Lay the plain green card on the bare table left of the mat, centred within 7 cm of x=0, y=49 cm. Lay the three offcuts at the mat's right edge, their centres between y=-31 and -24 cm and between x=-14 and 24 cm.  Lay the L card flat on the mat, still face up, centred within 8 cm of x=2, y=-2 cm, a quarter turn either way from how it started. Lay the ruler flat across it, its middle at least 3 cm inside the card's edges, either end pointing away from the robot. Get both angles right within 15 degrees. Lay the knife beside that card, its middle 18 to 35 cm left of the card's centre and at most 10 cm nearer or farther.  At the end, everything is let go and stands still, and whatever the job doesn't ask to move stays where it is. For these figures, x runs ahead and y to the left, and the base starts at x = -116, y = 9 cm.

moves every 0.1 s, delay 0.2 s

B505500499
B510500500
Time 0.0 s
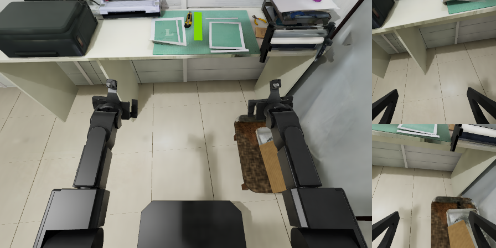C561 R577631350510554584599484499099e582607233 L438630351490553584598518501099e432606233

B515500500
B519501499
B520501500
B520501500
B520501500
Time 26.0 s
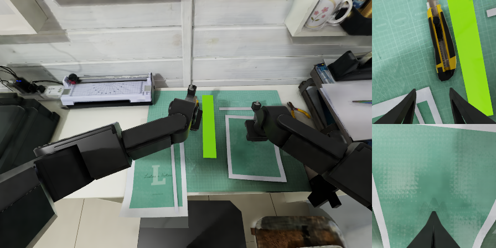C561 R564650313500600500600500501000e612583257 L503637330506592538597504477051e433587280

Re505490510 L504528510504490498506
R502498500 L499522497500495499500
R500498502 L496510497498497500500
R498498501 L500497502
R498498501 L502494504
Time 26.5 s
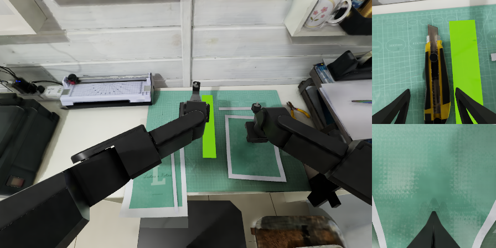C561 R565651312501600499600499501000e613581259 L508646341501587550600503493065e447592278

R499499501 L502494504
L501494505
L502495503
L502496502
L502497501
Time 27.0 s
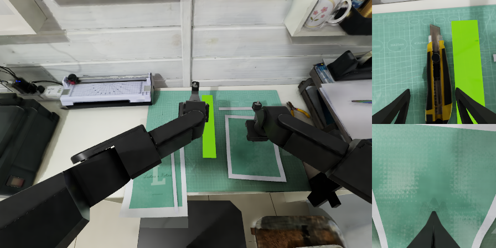C561 R565651313500600500600500500000e613581259 L507646342501587550600502494065e447592278

L502498501
L502498501
L502498500
L502499500
L502499499
L502499499
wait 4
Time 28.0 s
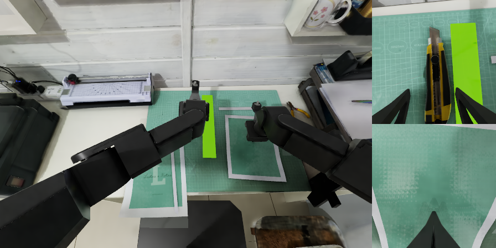C561 R564651313500600500600500501000e613581259 L508645342502587550600502494065e448592278

R500504500 L502506500
R500509500 L503511500500501499500
R500510499 L503516498
R500511497 L497521496
R502512494 L495519495497499502500
R501511492e500499501 L495513495
R500509487e502499499 L495508497
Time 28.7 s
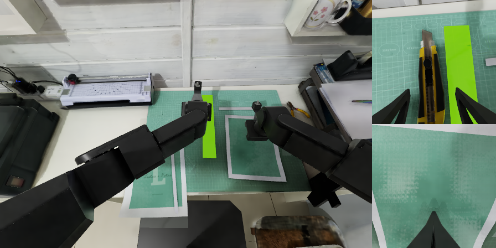C561 R565651314500600503600500501000e613581259 L511647343504585552600500492065e449592278

R501507482 L495508497
R502504480 L495508498499499501460
R499503474 L495508498499499501460
R497504469 L496507497498499501460
R497503469 L497505497499499501464
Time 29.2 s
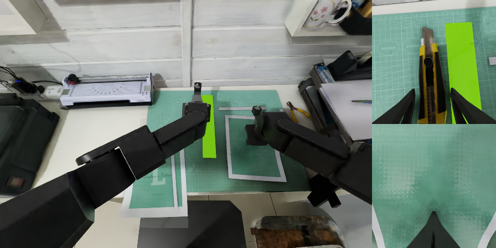C561 R564653309500600501600500499000e614581258 L510648343503586552600500493044e450593277

R497503469 L497505498499500501464
R497503468 L498505498499500500464
R496503468 L497504498
R497503469 L497505497
R497503471 L497505498
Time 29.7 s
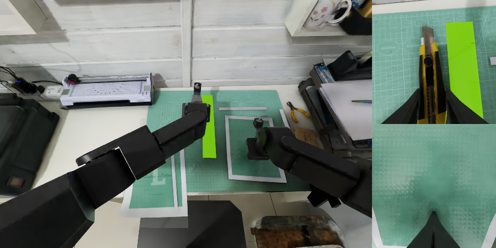C561 R563653297500600501600500499000e617582251 L510648343503586552600500493037e450593277

R498503471 L497505498
R498503474 L497505497
R498503477 L497505497
R499503483 L497505498
R500503486 L497504498
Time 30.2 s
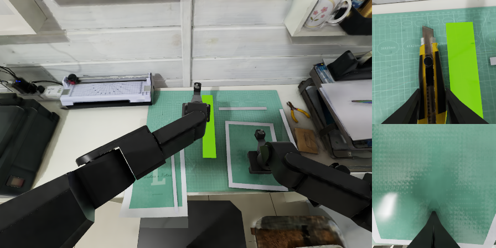C561 R562653285500600501600500500000e619582245 L510648343504586552600500493037e450593277

R501503491 L497504497
R501503493 L497504498
R501503495 L497504498
R501503495 L497504498
R501503495 L497504498
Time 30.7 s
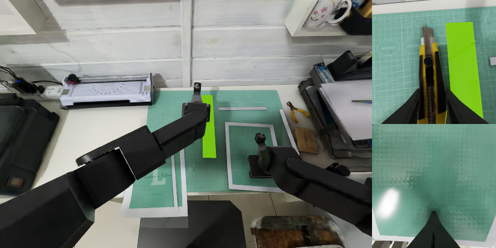C561 R562653282499600501600501500000e619582243 L510648343504586552600500493037e450593277

R501503496 L497504498
R501503496 L497504498
R501503497 L497504498
R501503497 L497504498
R501494502498501500500 L496493497
R501484507 L495482497
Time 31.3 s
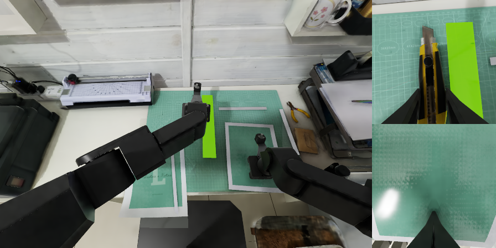C561 R561653282499600502600501501000e619582243 L510648343504586552600500493037e449592277

R503485534 L494473499501513500490
R503488560503500500500 L489467503504525500490
R507494569503502499500 L476468505505527499490
R507500567502503499500 L472473504505528499490
R504507544 L469481497504528499490
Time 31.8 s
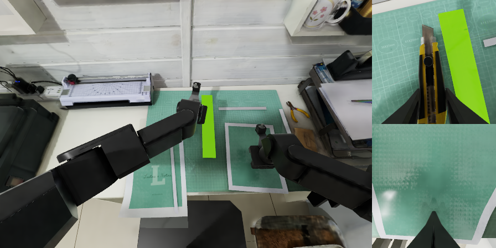C561 R563649292500600499600500502000e619580249 L506644340513588545596500473037e438589278

R504512529501503500500 L466485496504528499490
R502513513 L463487497504527500490
R500512508e494501509 L462488498503527500490e458470497
R497508507e495500509 L463489498503527500490e464469499
R499507505 L459492501503524500490
